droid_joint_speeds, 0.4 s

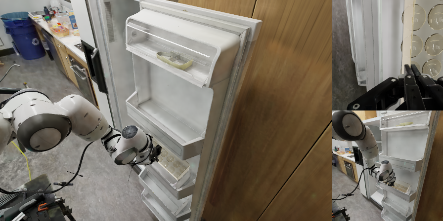R joints -1 49 0 -110 4 182 82, 691 -10 70, 37 0 -93, 93 6 37, 3. Camera 314 -539 974, 49 58 -64, 76 -65 0

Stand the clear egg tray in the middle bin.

[-0.07, -0.20, 0.07, -0.27, -0.01, 0.24, -0.02, 0.84]
